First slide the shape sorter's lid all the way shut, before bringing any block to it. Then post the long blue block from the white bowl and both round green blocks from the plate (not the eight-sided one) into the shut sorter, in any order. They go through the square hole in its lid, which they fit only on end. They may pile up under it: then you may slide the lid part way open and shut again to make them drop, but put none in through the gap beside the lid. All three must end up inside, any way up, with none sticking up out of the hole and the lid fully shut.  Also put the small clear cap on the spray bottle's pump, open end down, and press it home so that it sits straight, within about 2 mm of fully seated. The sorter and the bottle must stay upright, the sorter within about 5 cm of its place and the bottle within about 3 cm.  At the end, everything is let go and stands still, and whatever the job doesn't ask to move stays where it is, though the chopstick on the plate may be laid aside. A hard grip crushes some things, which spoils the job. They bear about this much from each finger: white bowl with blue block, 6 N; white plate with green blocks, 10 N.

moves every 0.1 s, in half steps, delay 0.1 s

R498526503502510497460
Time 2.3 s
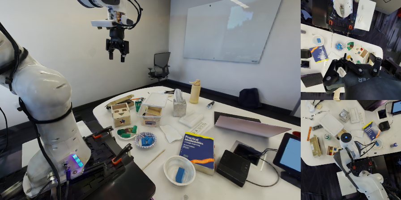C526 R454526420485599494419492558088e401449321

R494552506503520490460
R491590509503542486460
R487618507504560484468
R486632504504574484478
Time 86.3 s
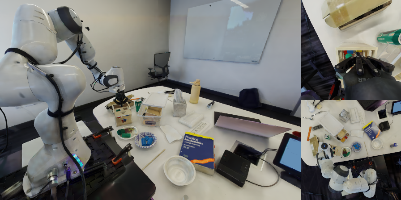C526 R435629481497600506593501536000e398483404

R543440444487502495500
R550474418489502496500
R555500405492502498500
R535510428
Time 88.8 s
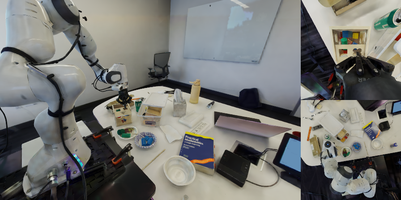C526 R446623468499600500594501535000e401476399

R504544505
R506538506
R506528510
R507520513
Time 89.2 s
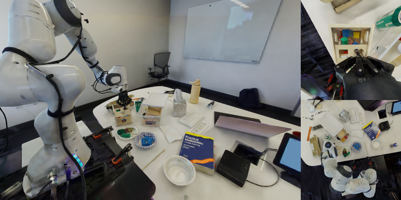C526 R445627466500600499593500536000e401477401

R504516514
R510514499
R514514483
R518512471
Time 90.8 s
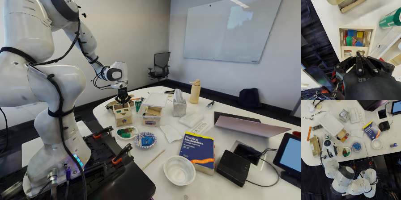C526 R440619465491599491592512536000e402474398

R410524530446510532500
R446554515453510527500
R470574504460508519500
R488574500471506511500
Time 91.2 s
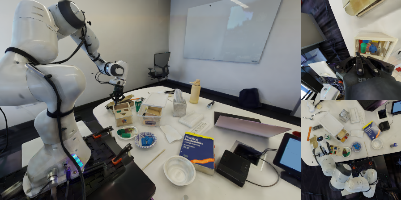C526 R426619468473592471589536528000e404481404

R493562501481506505500
R490538506489506503500
R486518508493506501500
R486504508495506502500
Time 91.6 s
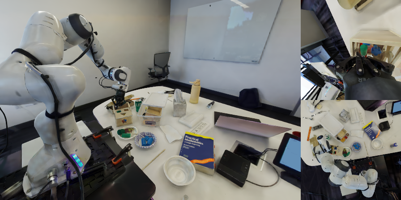C526 R426628467470588464588540525000e406490410

R486500508496506503500
R488500505496506503500
R489502503495506502500
R492502502495504502500
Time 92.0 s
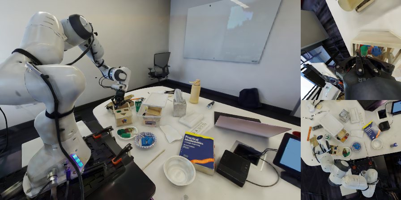C526 R425628468470588464588540525000e406491410

R496504503
R499504502
hold
hold
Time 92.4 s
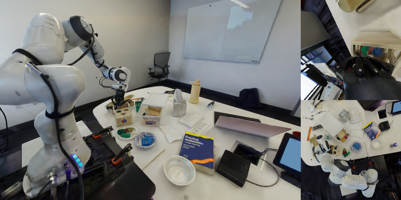C526 R424628468468587462588542522000e406492411

hold
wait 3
R502506497500502500500
R501516494501504503500
R502524492
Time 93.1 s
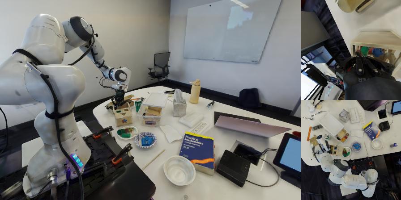C526 R424629468468587462588542521000e406493411

R502530492
R503530495
R503530499
R504522505504498497500
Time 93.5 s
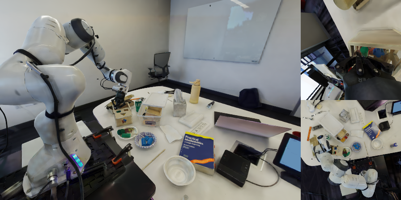C526 R424632467467586462589543519000e406494412

R507518508506496494500
R516514513511494485500
R523514515513490477500
R537514516518488464500
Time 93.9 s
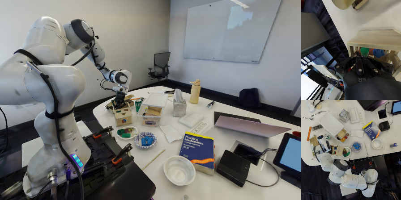C526 R425633467468587462589541520000e405495412

R548514513524486454500
R558514512528484449500
R561512509531484449500
R563514505529486457500
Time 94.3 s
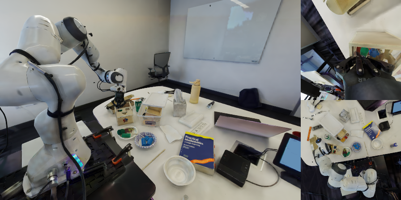C526 R428634471485594471593523527000e398493410

R567518503526488462500
R564516499522492473500
R561516497519494483500
R550490496517496489500
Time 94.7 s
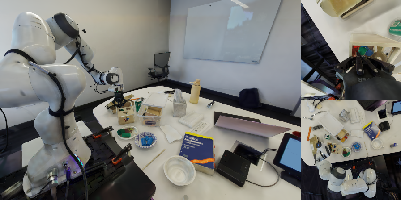C526 R433633475499598482594506532000e392491407

R539464499519496495500
R500500500500500500500
R500500500500500500500
R490504497
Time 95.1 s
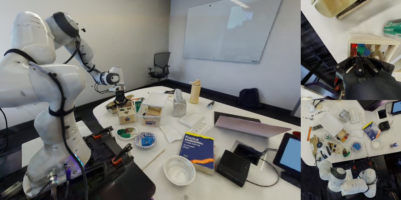C526 R435632475501599485595504531000e392490406

R495504502
R496504500
R496504500
R488502500499506518500
R480502503499512534500
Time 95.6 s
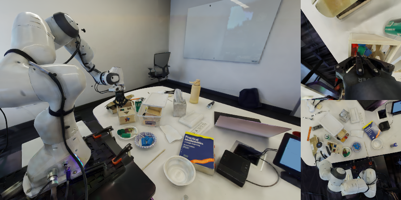C526 R435633475501599484595504531000e392490407

R477500503499512552500
R479496504499508564500
R477494503498504565500
R476494505501502560500
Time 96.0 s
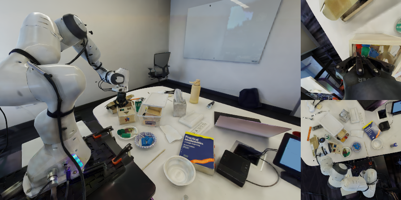C526 R432634474477595481593527523000e402491409

R470494504503500540500
R463498500503498523500
R452504492503496511500
R443504484503494504500
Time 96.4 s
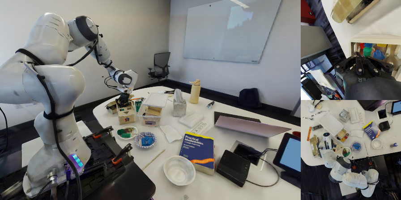C526 R430633474457589482587546520000e413492411

R440502476503494504500
R444500469
R460498473
R475494479
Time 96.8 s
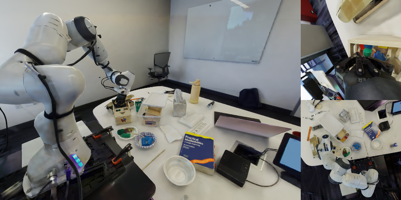C526 R422634472456588480585547521000e410492411

R486490483
R493488487
R501474494508498493500
R511464501512498486500
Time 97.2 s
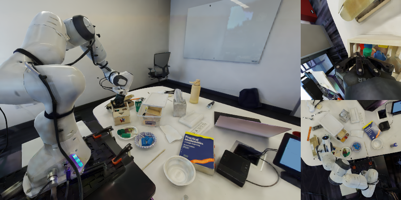C526 R421634471457588481586547522000e409490410

R529454514517496477500
R547452519519494470500
R556470519517492466540
R557492516511490463540
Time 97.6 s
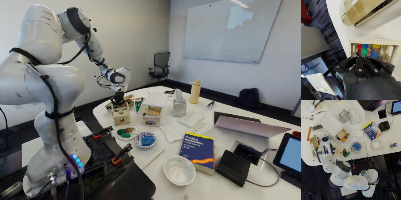C526 R423628475465593490590536526002e407484406

R544506506506490473537
R532514500501492482527
R526512498498494487518
R525508500496496491508
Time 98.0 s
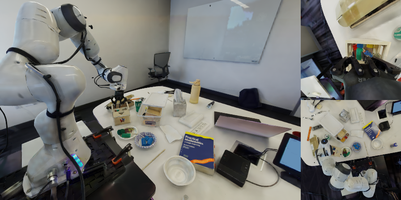C526 R427628476475597494592526529036e403482404

R524508502496496491500
R521508503498496492500
R521508503498496492500
R517508503497496494500
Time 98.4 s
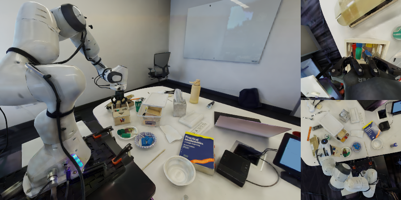C526 R428628476476597494592524530040e403482404

R511508504497498494500
R506508506
R501506507
R499504506
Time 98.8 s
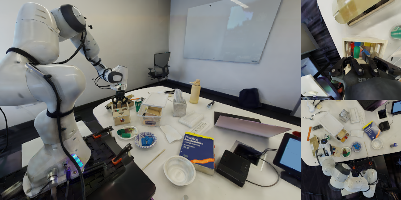C526 R430628475479597493592522532040e403482405

R500502504
hold
hold
hold
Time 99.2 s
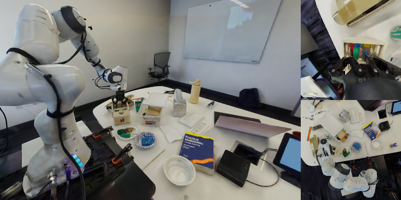C526 R430629476480598492593521531040e402484405

hold
R499498497
R499498497
R498498499
R498498499
R499498497
R498498499
R499498497
R498498499
R498498499
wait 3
R496502503502502501500
R494508503
R492512507502506501500
R492514507503506499500
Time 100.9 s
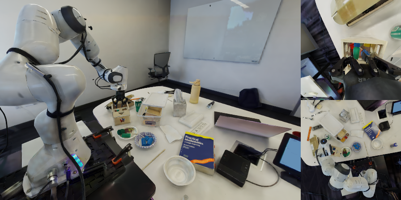C526 R430629476480598492593522531040e402484405

R492520507504506500500
R494524506
R496528507
R498530508
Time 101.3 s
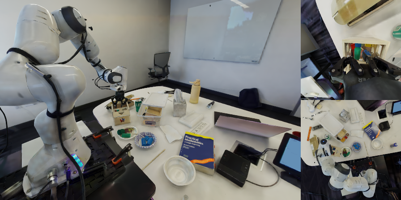C526 R429630476479597492593523530040e403484406

R497534510505504498500
R497534510505504498500
R496534511505502498500
R498528512505502498500
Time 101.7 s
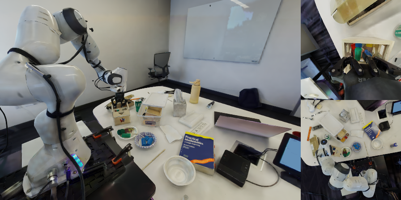C526 R428632475479597491593523529040e403485406

R499522513505502498500
R501518514507504499500
R501516514507504499500
R501516514507504499460
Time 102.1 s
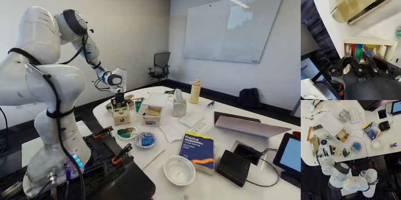C526 R428633475479597491593523529040e402486407

R501516514505502498460
R501514510505500498463
R497512505503500499473
R497510505503498499474
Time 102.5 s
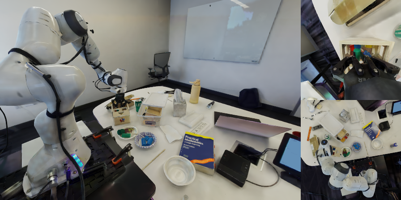C526 R428634476479598493593522528026e402486407

R497510505503498499475
R497510505503498499475
R497510505
R498508503
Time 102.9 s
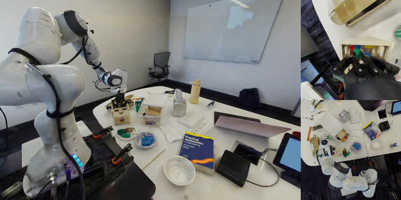C526 R428634476479598494593522528025e402487407

R499506502
R499506502
R497504501
hold
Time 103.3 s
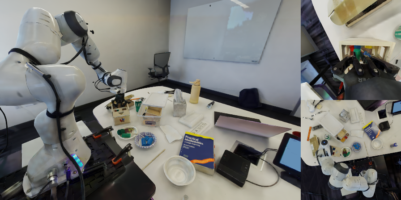C526 R428635477479598494593521528023e402487408

R500496500
R500490500
R501488498
R503482499
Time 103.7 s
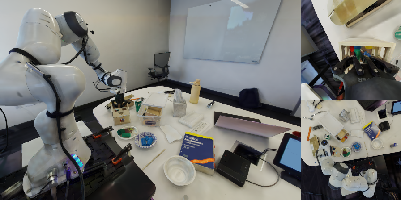C526 R428635477480598494593521529021e402487408

R503476499499500502481
R504476497499500502491
R503478495
R504480493
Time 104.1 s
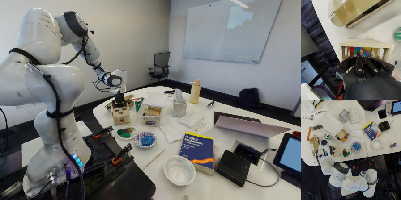C526 R428635478480598495593521529000e402487408

R505480491
R505480491
R505480491
R500480491
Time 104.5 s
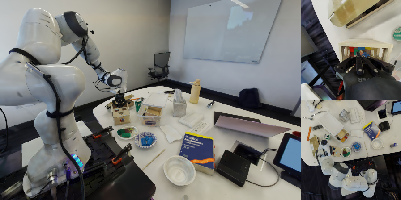C526 R428635478480598495593521529000e402487408

R499484490
R497490489
R498496487
R500500488
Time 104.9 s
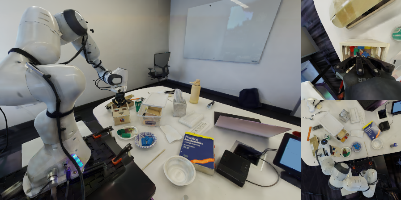C526 R428632478478597495593522528000e403486407

R501502494
hold
hold
hold
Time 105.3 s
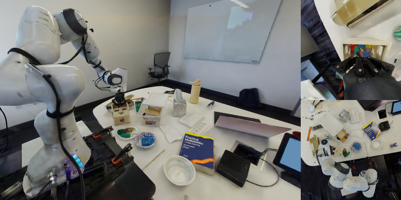C526 R428632477478597494593522529000e402485406

hold
R500476504502500492500
R499454506503500486500
R501426503507502479500
R504408497510504474500
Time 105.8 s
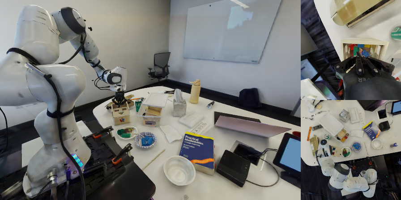C526 R429629477482598494593519531000e401483405

R522418448511504472540
R541436402511504472540
R557466349508504482539
R565486314503506490529
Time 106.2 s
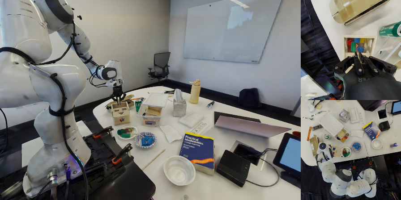C526 R433618471496600499595504531017e396474396

R565496296504502497520
R565498293504502500510
R548508332507502504500
R534518373509502505500
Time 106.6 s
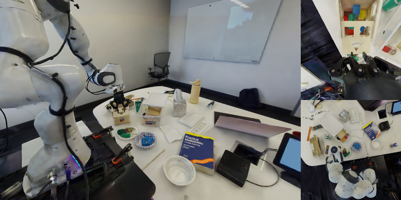C526 R444620441501600496595500530042e400465388

R516536438510500503500
R507550483509500500500
R501540523507500499500
R500532541
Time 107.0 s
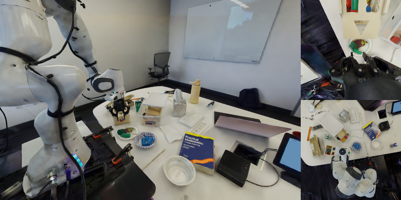C526 R446625427497600498595503530042e407463387

R500522562503502495500
R497516576503504495500
R493514583503504495500e480530532
R488514583e478532531
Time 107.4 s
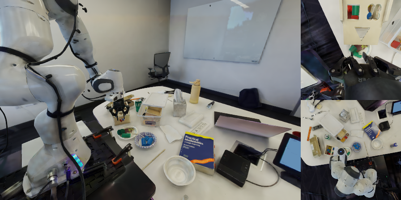C526 R444626431498600500595502532042e407465390

R489514581
R489514581
R491514582
R490514584
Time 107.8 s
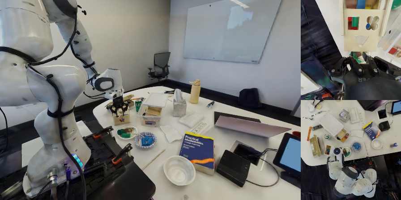C526 R440626442498600501595502532042e404467392

R491514582
R492514580
R498514561
R503514543
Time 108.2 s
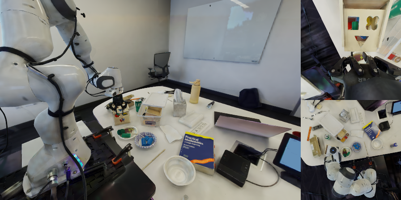C526 R438626452498600501595502532042e401470394

R509514528
R509512521
R509510517
R505506512
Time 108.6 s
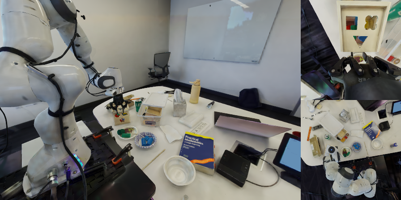C526 R438627455499600500595501531042e400472396

R501502507
R498500503
R496496503
R497496501
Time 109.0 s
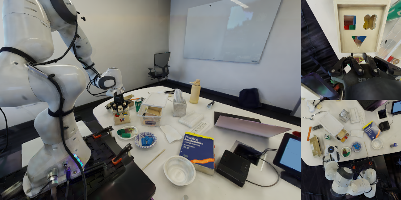C526 R439628456500600500595500530042e399474397

R498496499
R498496499
R498496499
R498496499
R498496499
R498496499
R498496499
R498496499
R498496499
R498496499
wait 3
R500500496
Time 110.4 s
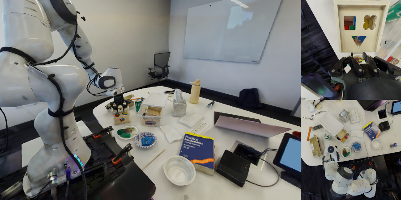C526 R438628457500600500595500530042e399473397

R498500495
R500500496
R504480480499492502500
R511460463500486500500
R520460452500448500500
R524468445500414500500
R527486447501386498500
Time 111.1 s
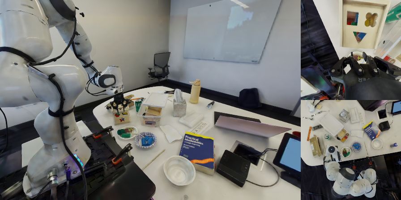C526 R440624453500600499590500543042e401470394

R533500452502372497500
R532510458502366497500
R533516461505364496500
R531516465506362497500
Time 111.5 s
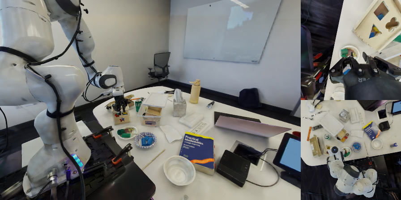C526 R444624445501600499547500588042e409466391

R532516463506360497500
R532514463506360497500
R532514463506360497500
R529514464508362498500
